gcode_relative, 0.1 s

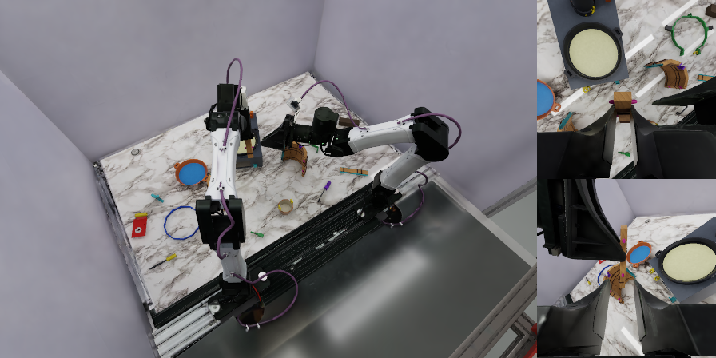R 324 -3 248, 69 73 0, 64 -60 -49, 34. L 370 46 255, 49 -51 -71, -56 -81 20, 18. Camera -183 311 940, 45 -29 -85, -54 -84 0

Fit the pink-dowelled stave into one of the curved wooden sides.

T1 G91 G1 X0.0 Y0.0 Z0.0 A0.0 B0.0 C0.0 S33.6
T2 G91 G1 X0.2 Y-0.3 Z1.6 A-0.2 B-0.2 C0.1 S5.4
